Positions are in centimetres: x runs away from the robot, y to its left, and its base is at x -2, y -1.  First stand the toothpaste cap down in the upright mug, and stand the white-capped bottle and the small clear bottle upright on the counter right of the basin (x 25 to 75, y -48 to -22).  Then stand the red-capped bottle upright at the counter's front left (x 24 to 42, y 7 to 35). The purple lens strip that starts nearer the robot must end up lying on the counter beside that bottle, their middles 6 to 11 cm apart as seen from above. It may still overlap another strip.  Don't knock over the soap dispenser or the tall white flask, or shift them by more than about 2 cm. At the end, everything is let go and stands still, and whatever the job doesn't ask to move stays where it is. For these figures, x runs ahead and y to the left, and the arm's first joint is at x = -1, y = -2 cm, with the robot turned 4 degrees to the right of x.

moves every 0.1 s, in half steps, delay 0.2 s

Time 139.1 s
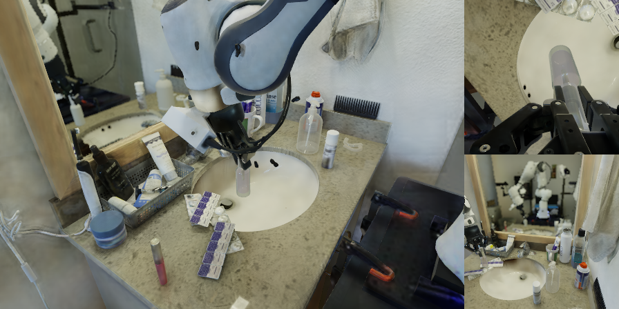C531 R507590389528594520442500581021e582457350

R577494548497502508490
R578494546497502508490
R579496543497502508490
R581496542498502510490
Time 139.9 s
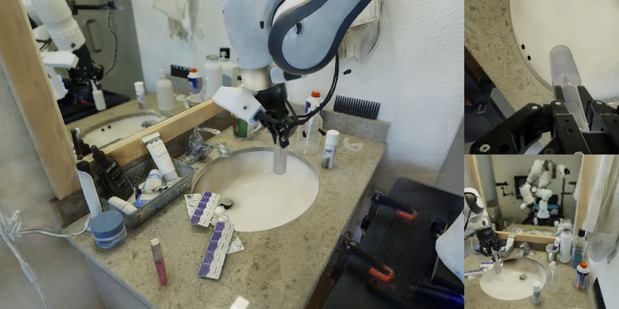C531 R531587406529594518446500584021e598452352

R580504531498502510490
R578504530498502510490
R580506530498502510490
R580506530498502510490
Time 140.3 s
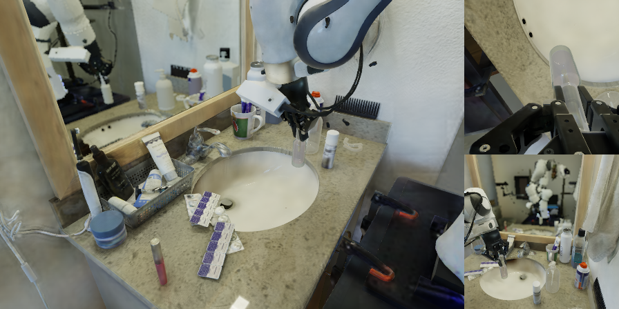C531 R544586413530594517449501586021e606451352

R580508530498502510490
R579510528498502510490
R577512529498502510490
R575512529498502510490
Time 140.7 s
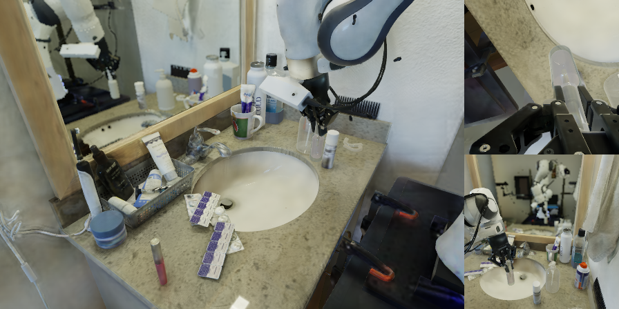C531 R558586419531594517451501587021e613451352

R573514530498502510490
R572516533498502510490
R571518535499502509490
R570520538499502509490
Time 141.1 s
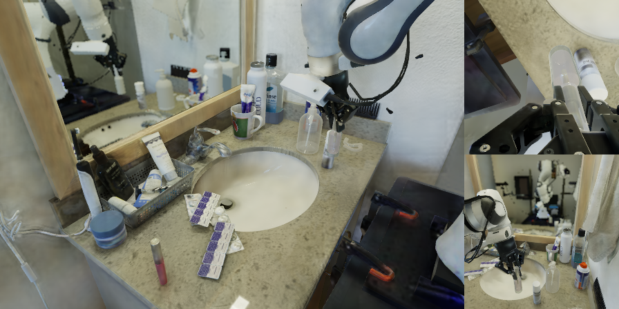C531 R569587424531594516453501588021e618451351

R565524542499502509490
R561526548498502510490
R554532556499500509490
R547538567499500507490
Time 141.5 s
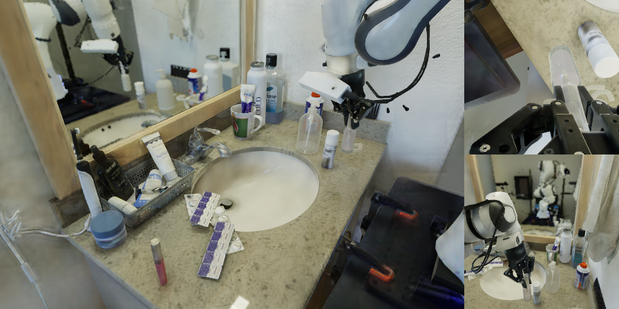C531 R582588432530594515455500590021e620451352

R537544578
R531548589
R516554595
R508556596
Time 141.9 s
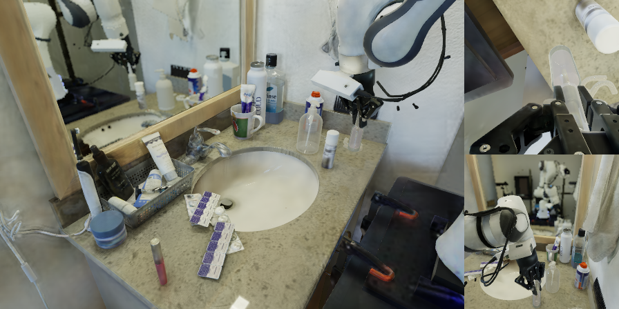C531 R590592440528595514455500590021e617452356

R502548577
R501548571
R499548561
R498546557
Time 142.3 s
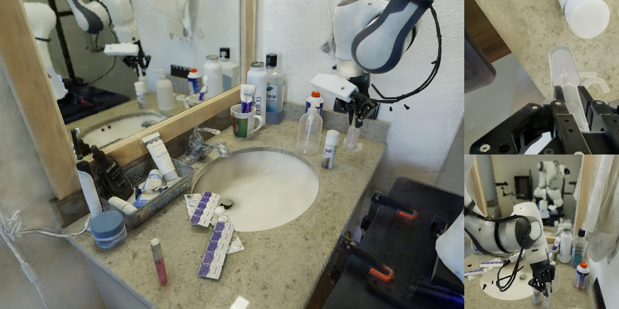C531 R591597450528595513455501589021e606454363

R499540550
R497538540
R495534530
R495532524e470520532
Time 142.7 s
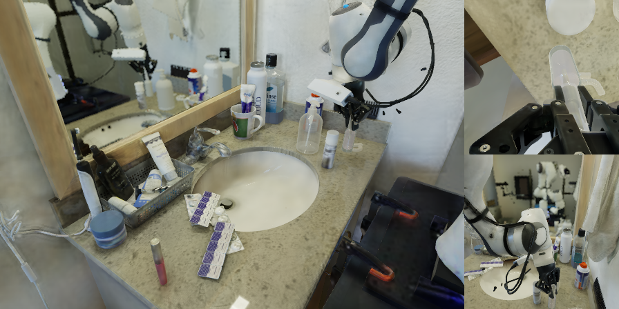C531 R591602455528595513455501589021e598456369

R496530521e476518530
R496530521
R498528520
R495526519
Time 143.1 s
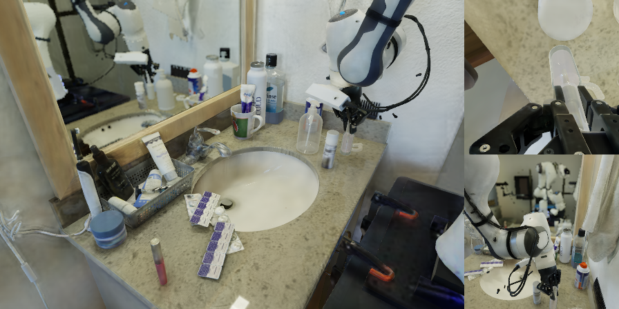C531 R591605456529595513455502589021e595458372

R494522518
R494516516
R494512516504502505490
R495510515504504505490
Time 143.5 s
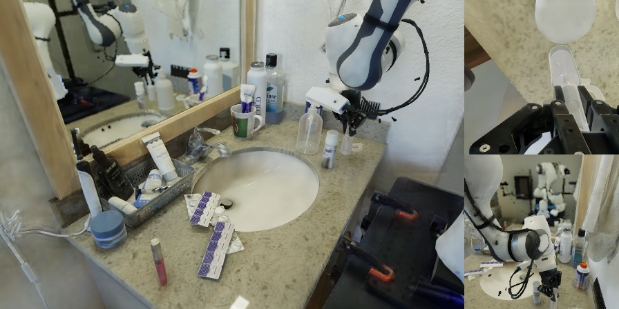C531 R591607456529595513455502589021e593459373

R495510515504504505490
R495510515504504505490
R496510512
R499506509
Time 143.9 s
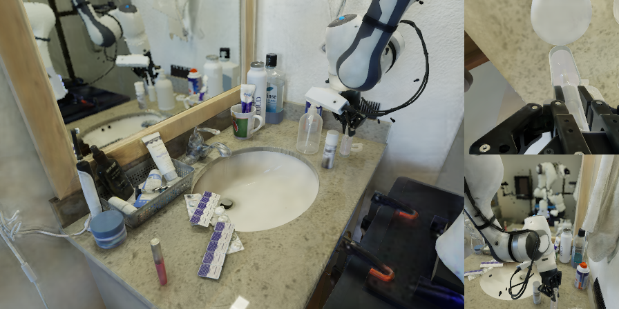C531 R591608457528595513455501589021e593459374

R500504504
hold
hold
hold
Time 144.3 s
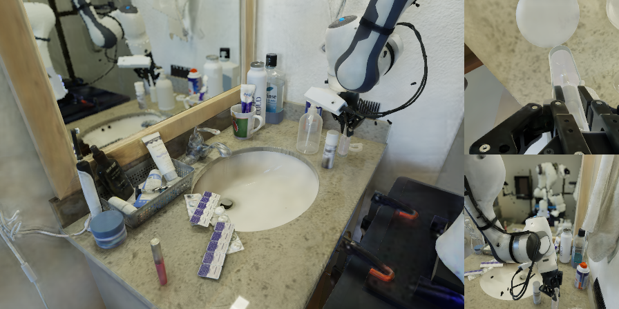C531 R590608458527595514456499590021e592460375

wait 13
R495500504
R489500511
R491500510499500498540
R491500510499500498540
R491500510499500498540
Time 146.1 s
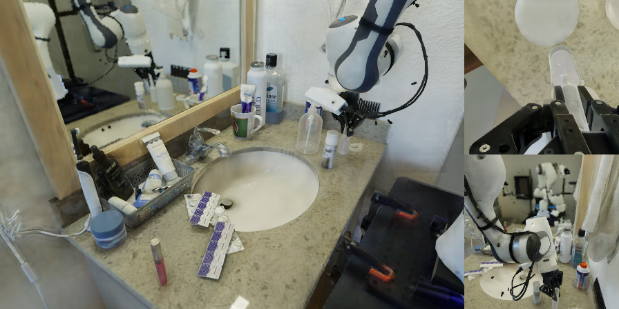C531 R590608458527595514456499590021e591460375

R492498512499498498535
R489494515502498499526
R489490515502500499518
R488490514502500499509
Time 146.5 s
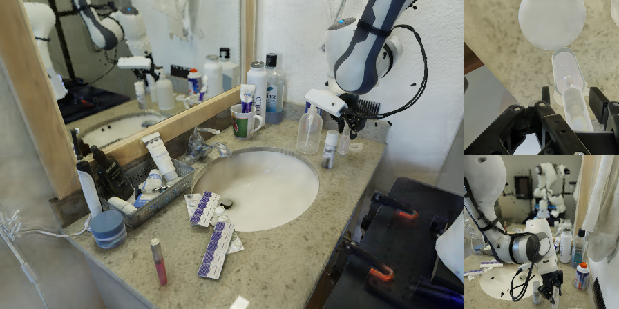C531 R590610458528595514456500590055e591461375

R492494508
hold
hold
R505500496
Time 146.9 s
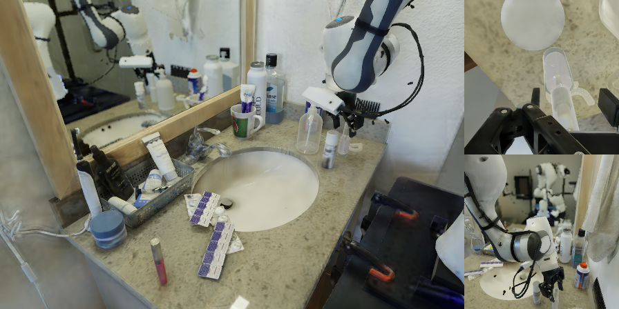C531 R588609460527595515455498589065e590461375

R506500498
R504498498
hold
hold
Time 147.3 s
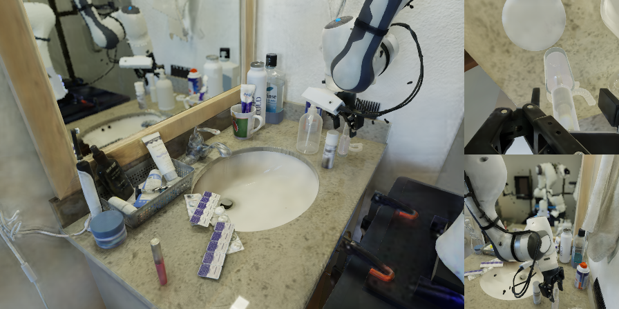C531 R589609460528595514455500589065e590461375

R497478497
R491456495
R483426505
R476400514
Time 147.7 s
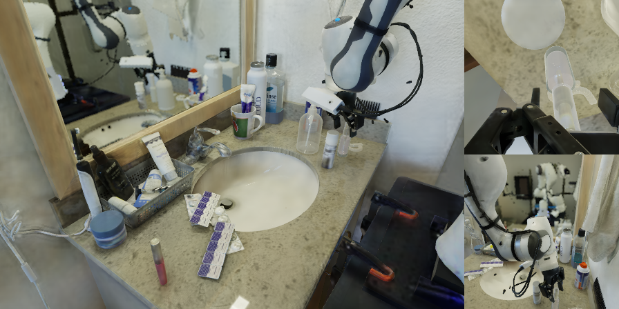C531 R589608460528595514456500590065e591461375

R474396530501498502524
R474402541501496502524
R474420552503496497521
R471438560503496492512
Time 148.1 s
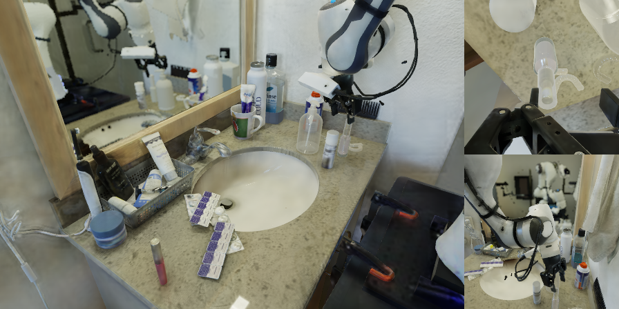C531 R586595465529595514458499591076e595458371

R468456568504496488500
R464468576505498485500
R463484583506498482500
R462494590505500481500
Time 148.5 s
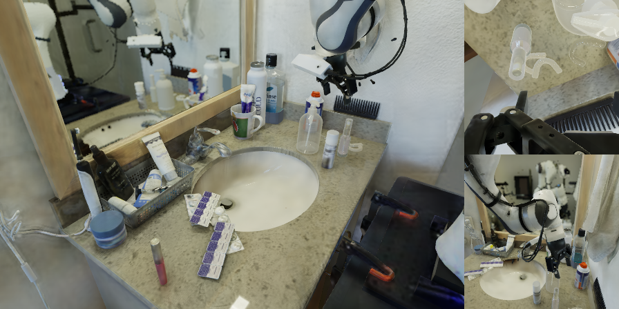C531 R582585474532593517458498591088e594458371

R459502593507502480500
R458506596507502480500
R469508571505502485500
R474508567505502487500
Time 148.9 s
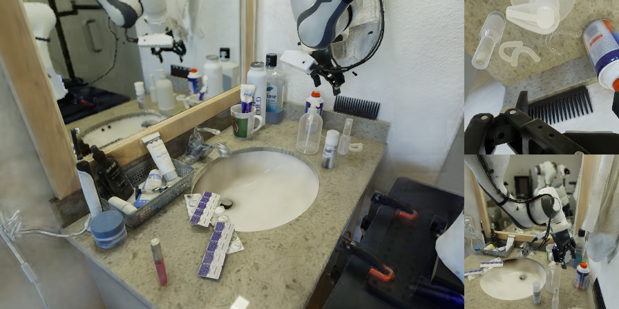C531 R576583486540589520457499590088e586463376

R478504561505502487500
R480500560504502490500
R484500546503502492500
R487500540502502495500
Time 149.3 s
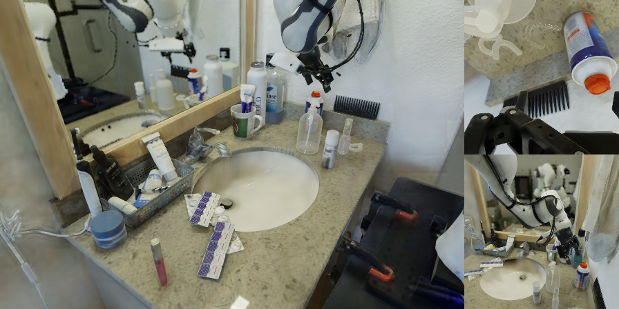C531 R573584494546586522458500591088e579469381

R489500537
R491498536
R492498534
R493498531499500498500
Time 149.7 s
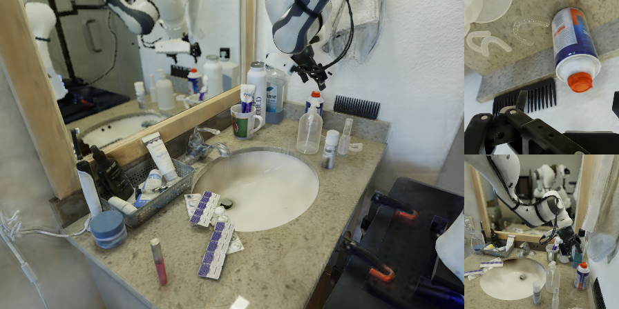C531 R571584499548585522459499591088e575473384

R493500529
R492500527
R492500527
R496500521
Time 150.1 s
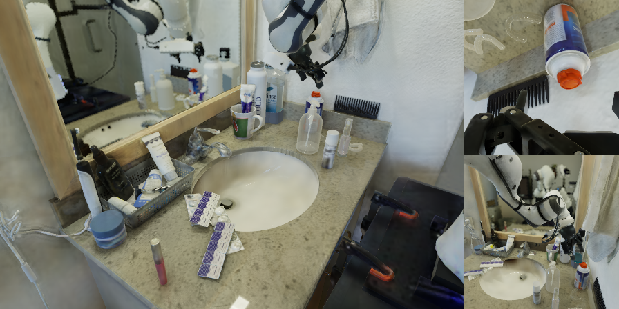C531 R570583502550584523460499592088e574475385

R498500516
R500502511
R499502507
R499502507
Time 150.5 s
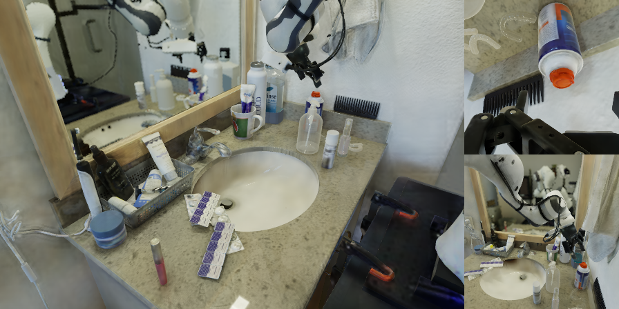C531 R570583504550583523461499592088e573477387

R500500504
R500500504
hold
hold
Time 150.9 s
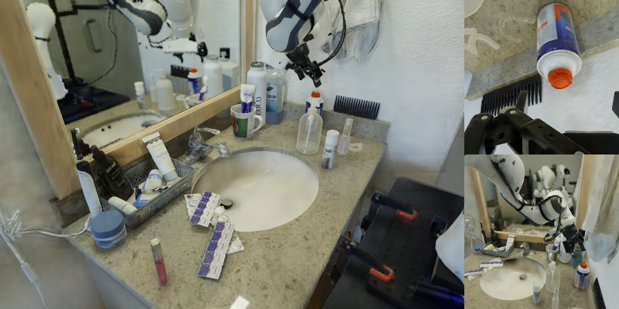C531 R569583505549584522459500591088e573477387

hold
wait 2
R509526501
R517554504
R523580508
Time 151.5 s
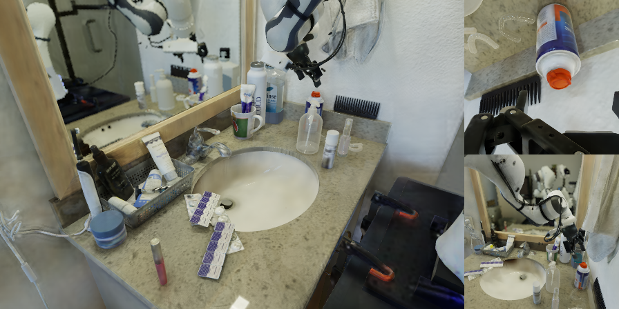C531 R569583505549584522459500591088e573478388

R524596512
R521594515
R517584515507500501500
R512564512508500503500
